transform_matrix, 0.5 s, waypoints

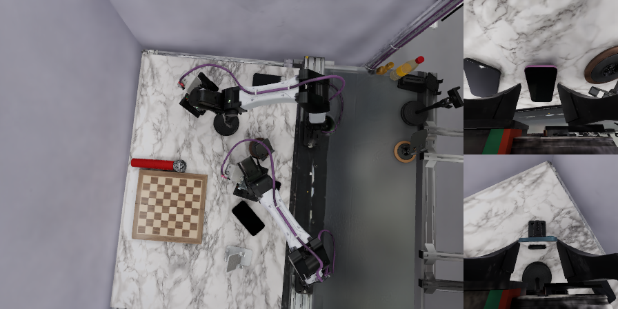R 497 -349 129, 68 -43 -59, -49 -87 7, 86. L 233 -27 34, 16 -2 -99, -26 -97 -2, 87. Camera 333 -54 1054, 1 -8 -100, -100 -8 0
right matrix: 0.542 -0.488 0.684 0.497 -0.240 -0.870 -0.431 -0.349 0.806 0.069 -0.588 0.129; gripper: 0.086
left matrix: 0.953 -0.258 0.157 0.233 -0.257 -0.966 -0.023 -0.027 0.158 -0.018 -0.987 0.034; gripper: 0.087

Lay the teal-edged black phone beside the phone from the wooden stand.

right gripper: 0.087
left matrix: 0.949 -0.257 0.183 0.237 -0.251 -0.966 -0.057 -0.032 0.192 0.008 -0.981 0.056
